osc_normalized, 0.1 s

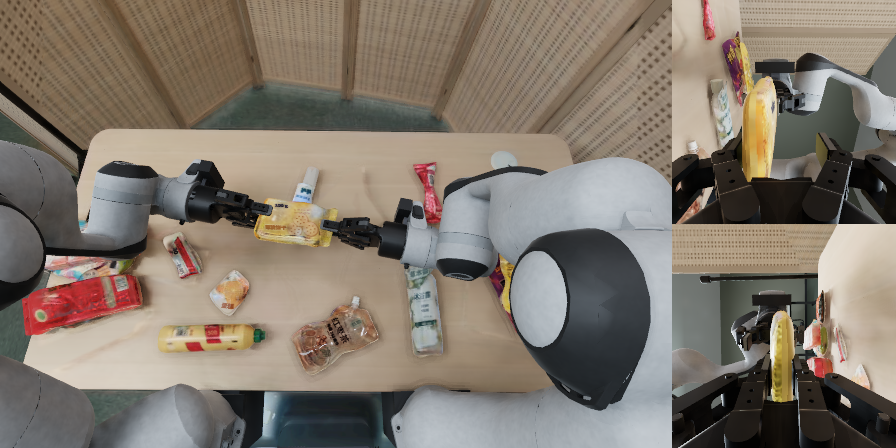R 383 -32 191, 24 97 -2, -1 -2 -100, 16. L 403 95 211, -22 -97 0, 0 0 100, 60. Camera 107 -33 903, 37 -2 -93, -2 -100 1

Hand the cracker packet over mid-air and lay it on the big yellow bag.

[0.000, 0.000, 0.000, 0.000, 0.000, 0.000, 1.00, 0.000, 0.000, 0.000, 0.000, 0.000, 0.000, -0.41]
